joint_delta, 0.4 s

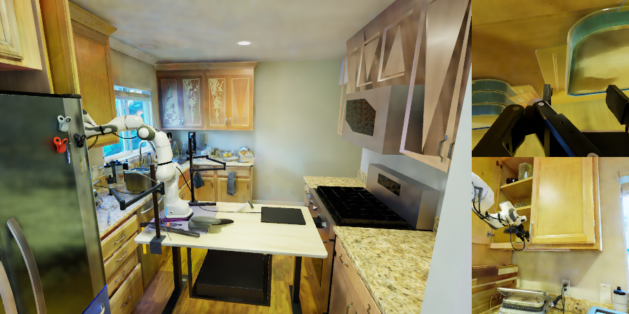R joints -6 11 22 -85 -24 141 35, 770 160 541, 75 0 -66, 11 99 11, 56. Camera -694 1546 772, 12 -97 -20, -99 -12 0

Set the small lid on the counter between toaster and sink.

R502507495478482544515499
